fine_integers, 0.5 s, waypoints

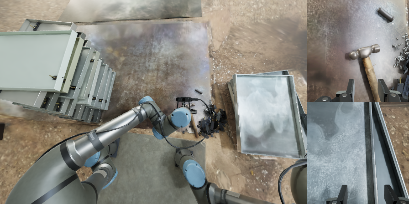R 435 -1039 219, 55 -12 -83, 3 -99 16, 55. L 382 -273 196, 28 -33 -90, 1 -94 35, 37. Camera 281 -87 836, 20 9 -98, 12 -99 -6
43465,-103872,21898,28708,1129,8542,5550,38231,-27311,19604,27585,906,3873,3691

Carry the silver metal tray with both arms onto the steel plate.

43721,-106381,18770,27938,1544,8929,4155,38300,-36133,16204,27219,1013,3315,3205
